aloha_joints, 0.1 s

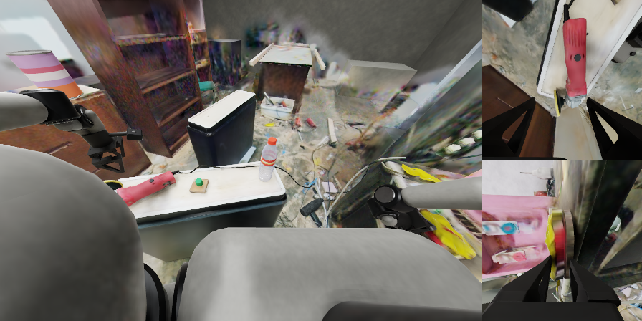R joints -73 68 -118 -93 -64 -22 -93, 215 -555 737, -19 -96 -21, 4 20 -98, 29. L joints -76 83 -77 -88 14 23 -69, 401 493 843, 0 0 -100, -86 -50 0, 87. Torso joints 478. Base. Camera 63 61 1202, 70 -1 -71, 0 -100 1
[-1.320, 1.450, -1.341, -1.536, 0.236, 0.398, -1.205, 0.97, -1.273, 1.186, -2.063, -1.631, -1.113, -0.384, -1.629, 0.32, 0.478, 0.000, 0.000, 0.000]

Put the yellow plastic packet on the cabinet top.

[-1.320, 1.450, -1.341, -1.536, 0.236, 0.398, -1.205, 0.97, -1.278, 1.188, -2.065, -1.637, -1.115, -0.388, -1.635, 0.18, 0.478, 0.000, 0.000, 0.000]
